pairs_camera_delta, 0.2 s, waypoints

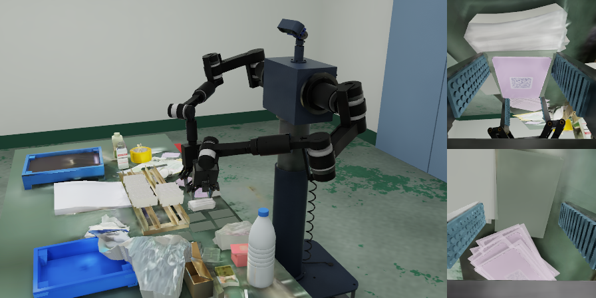R -125 169 1986, 3 93 37, -88 20 -43, 73. L -91 191 1841, -13 61 78, -98 5 -20, 63. Camera 866, 0 -94 -34

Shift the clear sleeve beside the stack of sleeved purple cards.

R: position x=-2 y=+9 z=+10 rotation rx=-0.1 ry=+0.5 rz=+0.2 grip=+2 | L: position x=-1 y=+2 z=-3 rotation rx=+0.1 ry=+0.1 rz=-0.1 grip=-6
